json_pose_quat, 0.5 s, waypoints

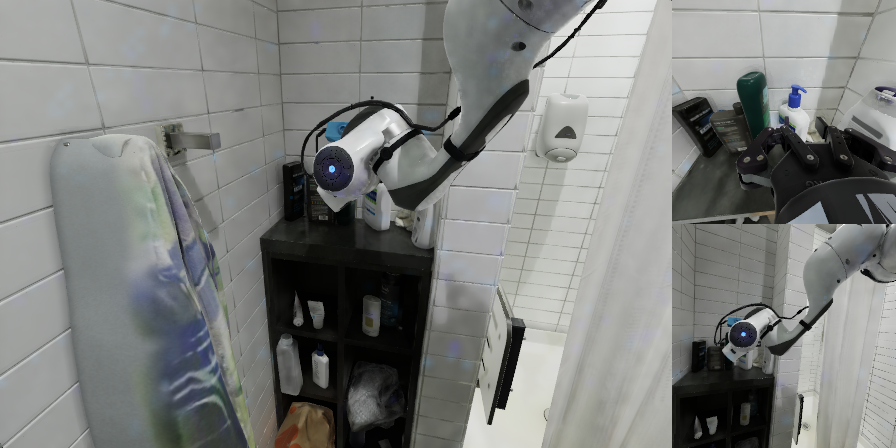R 681 320 454, 93 -26 -26, -28 -96 0, 52. Camera -140 386 663, 92 3 -38, 4 -100 0
{"arm": {"position": [0.681, 0.320, 0.454], "rotation": [0.083, 0.785, -0.111, 0.604], "gripper": 0.052}}

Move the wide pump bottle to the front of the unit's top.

{"arm": {"position": [0.772, 0.302, 0.452], "rotation": [0.083, 0.767, -0.102, 0.628]}}
